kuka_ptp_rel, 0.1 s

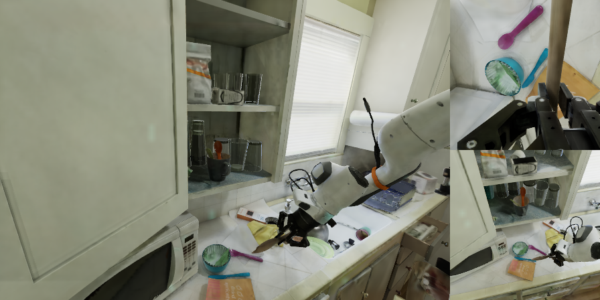R joints 2 -7 -18 -143 -134 202 44, 447 15 205, 50 16 -85, -85 24 -46, 14. Camera 228 572 688, 65 -71 -27, -73 -68 5

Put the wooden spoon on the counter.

PTP_REL {A1 -0.34, A2 1.32, A3 -0.19, A4 0.10, A5 -0.29, A6 0.08, A7 0.51}
GRIP(0.0)
